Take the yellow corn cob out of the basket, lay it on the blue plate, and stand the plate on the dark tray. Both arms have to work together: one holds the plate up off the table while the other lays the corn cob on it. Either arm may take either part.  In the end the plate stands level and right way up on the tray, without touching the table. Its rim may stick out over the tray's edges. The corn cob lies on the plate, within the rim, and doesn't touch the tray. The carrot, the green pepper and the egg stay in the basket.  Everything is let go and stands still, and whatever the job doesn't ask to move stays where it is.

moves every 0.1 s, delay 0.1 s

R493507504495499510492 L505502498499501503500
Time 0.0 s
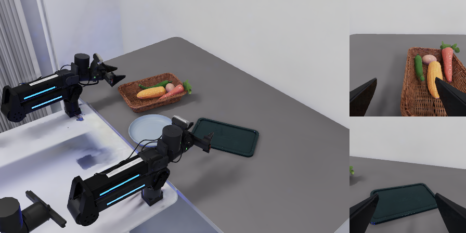C539 R527705487560518578580496440084 L443719590582530550554492416086

R485514508490497519492 L510504497497502507500
R481521509485497526486 L518503495497504511493
R479525509483498530490 L523501495497505513493
R478525509483499531486 L525502495496506514491
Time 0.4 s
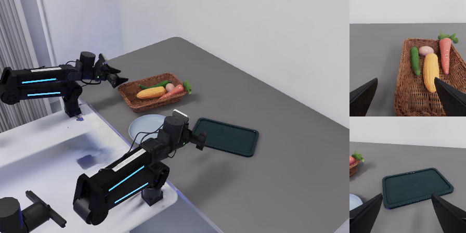C539 R521711491546545576583509445070 L448722587579544543550494414080

R478524509484499530490 L526503495496506515494
R478524509484498530486 L527505493495506516492
R477522510484498530490 L526507492495506517495
R474521511485497531486 L525509492494506517492
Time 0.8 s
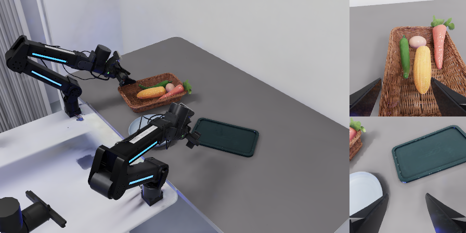C539 R514721495521575563577527442052 L458724584570563533544498410070

R473521511485497531490 L524511492494506518494
R473521510484497531486 L523510491494506517493
R473519510484496531490 L521510491494506517495
R475517509486497529488 L515509493495505513495
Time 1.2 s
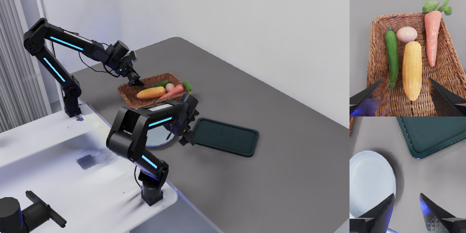C539 R503732500482588543564544438033 L467728581555581521537499407061

R476515507487497526492 L511508494496504510500
R484509503492498516495 L505505495498503506500
R492502500497500507500 L502502496499502502500
R497500499 L500501497
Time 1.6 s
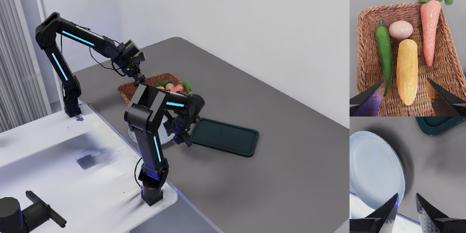C539 R499735502466587535558549435026 L468729580550585519536500407059

R498500499 L501501497
R498500499 L501501497
R498501499 L501501497
R498501499 L501501498
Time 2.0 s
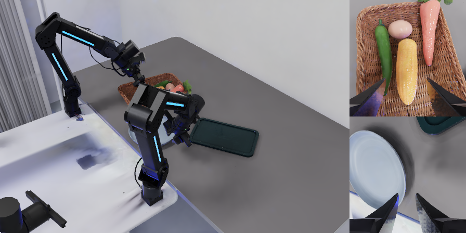C539 R498735502465587535557549434026 L468729580550585518535500406059

hold
hold
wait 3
R496508504 L506510502500501501500
R492516509 L511520503
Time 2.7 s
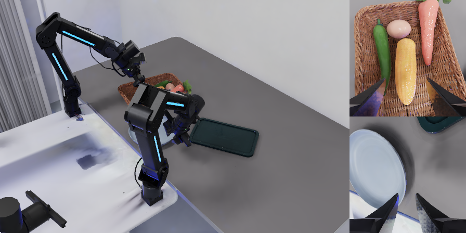C539 R497738502464587534556549434026 L469732580548586517534500406059

R492522512 L515527505
R494523514 L515531505
R497519512 L513525504
R499514510 L510518504
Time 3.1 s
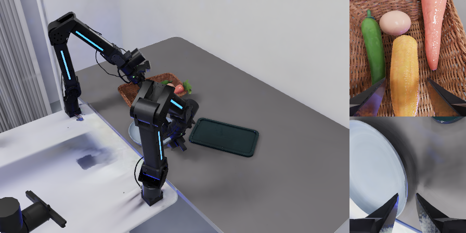C539 R493745505463587534556550434026 L473742581547586517534500406059

R501508506501500498474 L506508503500500498478
R502504503500500498474 L502504501500500499478
R503501502500500498488 L500501501500500499487
R503501500 L499501502500500500492
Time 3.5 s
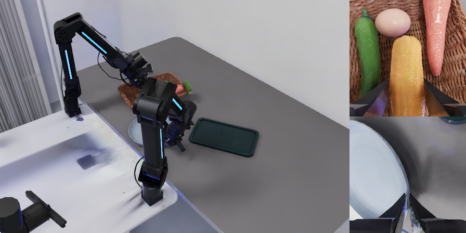C539 R493746507463586535556551435004 L475744581549586516533499406045

R503500500 L499499501500500500493
R503499500 L499498501500499500493
R503499500 L499499501
R502499500
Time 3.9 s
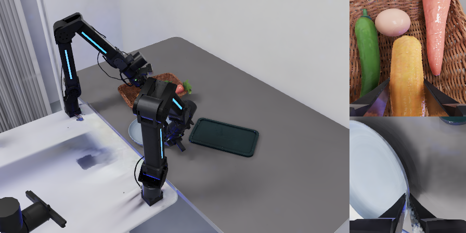C539 R493746507463586534556550434004 L475744581549586516533499406044

R502500500
R502500500
R502500500
R502500500
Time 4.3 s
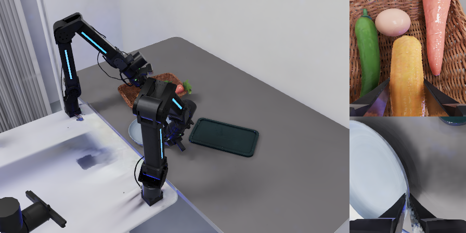C539 R493746507463586534557550435004 L475744581549586516533499406044

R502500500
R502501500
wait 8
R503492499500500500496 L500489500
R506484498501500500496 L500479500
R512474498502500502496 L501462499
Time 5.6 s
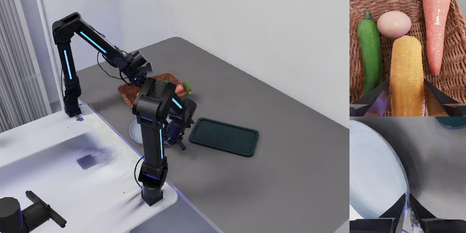C539 R497743506468588534557547433004 L476738582550585517534499406040

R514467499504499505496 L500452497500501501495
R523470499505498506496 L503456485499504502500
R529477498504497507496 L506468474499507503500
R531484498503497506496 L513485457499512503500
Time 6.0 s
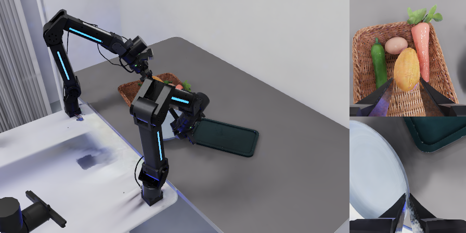C539 R509735505468588535556547432004 L479722577552584515529499404038

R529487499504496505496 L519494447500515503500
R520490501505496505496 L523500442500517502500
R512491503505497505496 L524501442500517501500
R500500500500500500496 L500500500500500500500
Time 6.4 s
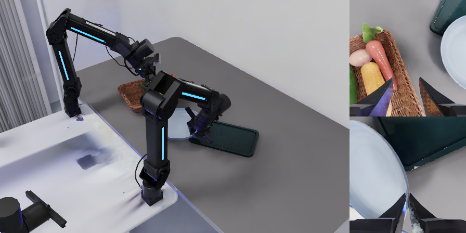C539 R521734503469589533557546432004 L487721556552585503507499400038

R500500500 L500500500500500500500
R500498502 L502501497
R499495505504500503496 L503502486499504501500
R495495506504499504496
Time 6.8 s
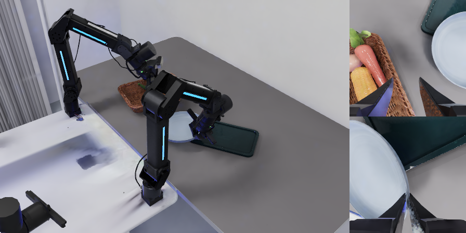C539 R522735502471591530558542430004 L487721556552585504508500400038

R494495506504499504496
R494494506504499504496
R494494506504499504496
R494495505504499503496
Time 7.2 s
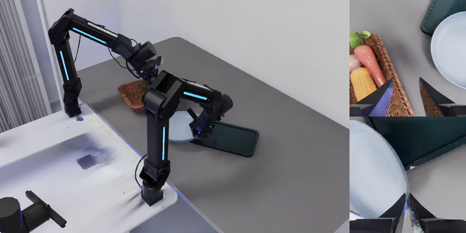C539 R522734503469590532558544431004 L487720556552585504508500400038

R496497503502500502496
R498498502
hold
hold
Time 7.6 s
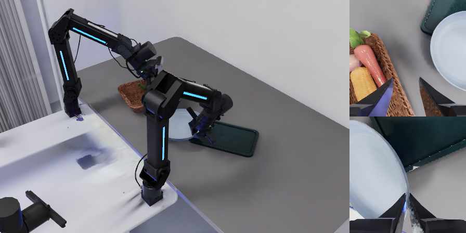C539 R521734503468589533557546432004 L487720556552585504508500400038

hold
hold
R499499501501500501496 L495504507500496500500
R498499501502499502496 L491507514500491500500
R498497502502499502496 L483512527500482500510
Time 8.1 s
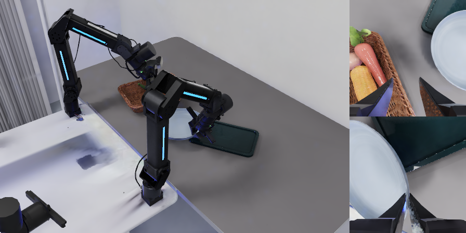C539 R521733504467588534557547433004 L485722557551586506512499401038

R497497503502499503496 L478514536500477499510
R497497503503499503496 L476515540500474499514
R497498502503499503496 L477514539500474499509
R498498502 L482511530501480498508
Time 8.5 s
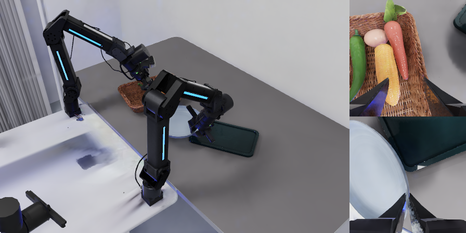C539 R520732505464586537556551435004 L476728571547586521541500409054

R498498502501499502496 L487507523501485498500
L494503513500492499500
L498500506500496499500
L500500502
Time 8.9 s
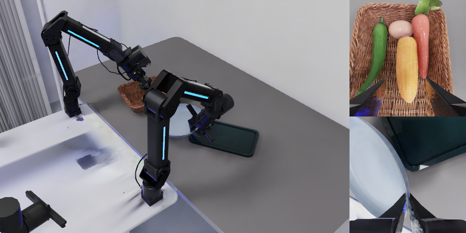C539 R519731505462585537555553435004 L473730576544586526552499415057

hold
hold
L500500502
hold
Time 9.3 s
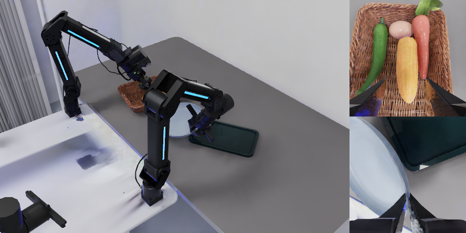C539 R519732505462585537555553436004 L473730576545585527553499415057

hold
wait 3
R500500500500500502497 L498510499501499500500
R500500500499500504497 L496520498
R500500499498500506497 L501529499
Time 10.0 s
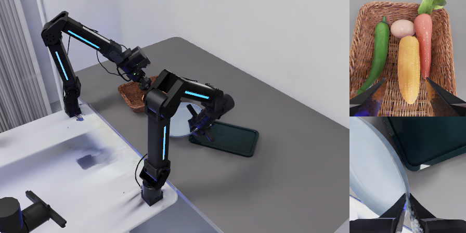C539 R519732505460584537554554435004 L472734576544585528554500416057

R499500499498500506497 L508530502
R498500499498500506497 L510523503
R498500499498500507497 L509515503
R499500499498500507497 L506507501500501499479
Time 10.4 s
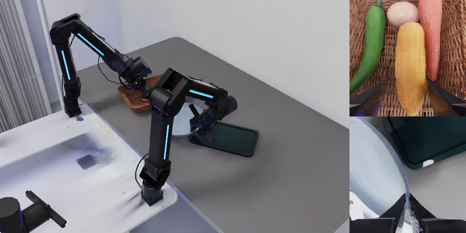C539 R519732505454582535550556434004 L474743577544585529554501416057

R499499499498500507497 L503504500500501500479
R498499499499500504497 L501501499500501500488
R498500499 L500501498500501500495
L500500498500501500495
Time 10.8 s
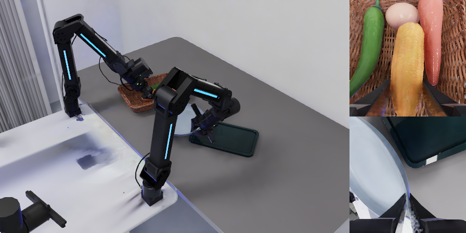C539 R519732505450580534547558433004 L475744578544585529554500416042

L500499499500501501495
L500499499500501501505
L499499498
hold
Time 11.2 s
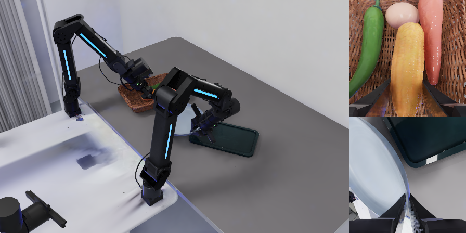C539 R519732505449580534547558433004 L475744578544585529554501416042

hold
hold
hold
hold
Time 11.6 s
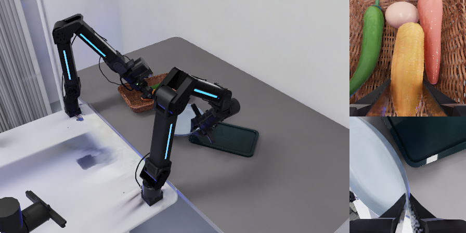C539 R518732505449579533547558433004 L474744577544585529554501416042

hold
L501488500500500499490
L501477500
L502459498
L500449496
L504456483499506502504
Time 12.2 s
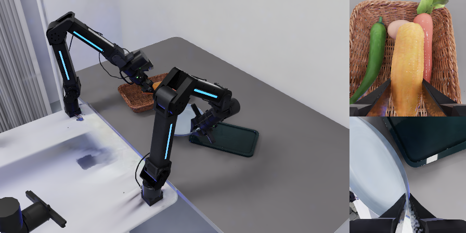C539 R518732505449579533547558433004 L477729577547584529553499415041

L508469472499512503500
L516488455499520504490
L524496444500525502490
L528502437499528501504
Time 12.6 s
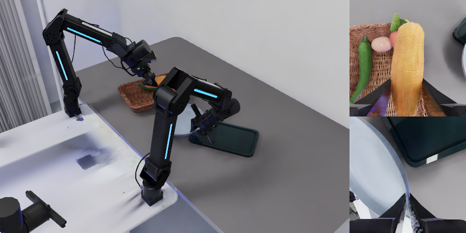C539 R518732505449579533547558433004 L484721558550585515528500404040

L530500437499528500500
L532499437499528499500
L532500437500528499500
L527505445500525500500
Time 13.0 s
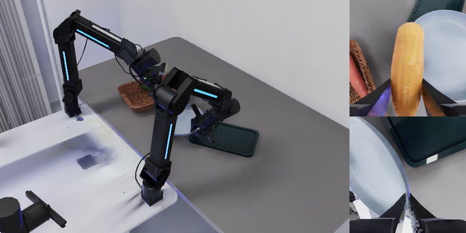C539 R518732505449579533547558433004 L495721534552586496492500400040

L523510452499522500500
L515518470499513500500
L509523483499505499500
L504521494
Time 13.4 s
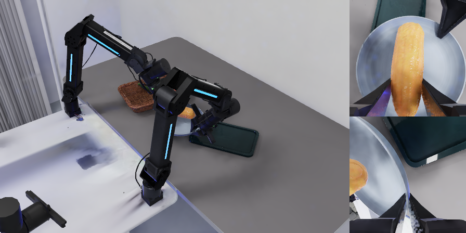C539 R518732505449579533547558433004 L500727524550586487477499403040

L502518497
L503510499
L503505499
L501502500
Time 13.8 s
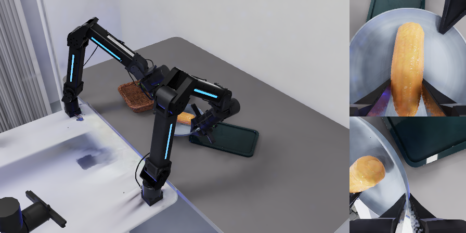C539 R518732505449579533547558433004 L500731524550585487477499403040

L501502500
L501502500
hold
L500502500500500500490
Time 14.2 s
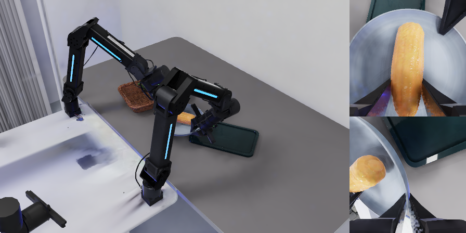C539 R518732505449579533547558433004 L500731523551585487477499403040

hold
L499501500500500501504
R500500500498500502497 L499502500
R500500500497500503497 L499504501
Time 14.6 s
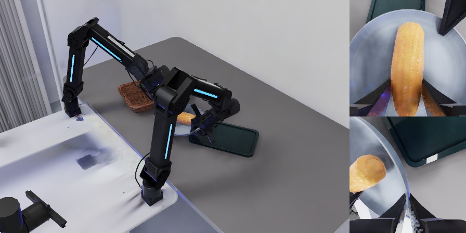C539 R518732505448579532546558432004 L500731523551585487477499403040

L499503501500500500527
L499503500500500500527
L500500500500500500517
L502498500
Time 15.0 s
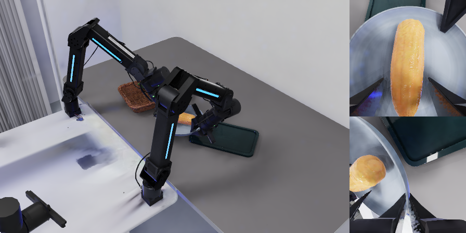C539 R518732505447579532545557432004 L500732524550586487477499403066

L499487501
L495477502
L485464505
L477458507
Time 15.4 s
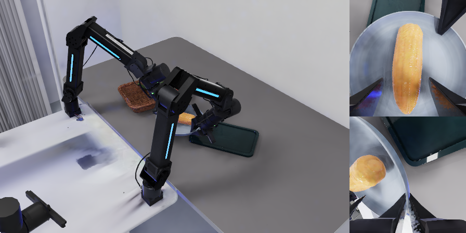C539 R518732505447579532545557432004 L497723525551585487477499403066

R509500498500502500497 L464465510
R517501497500504500497 L455475512
R530502495500506500497 L460488510
R538502494500507500497 L471492507
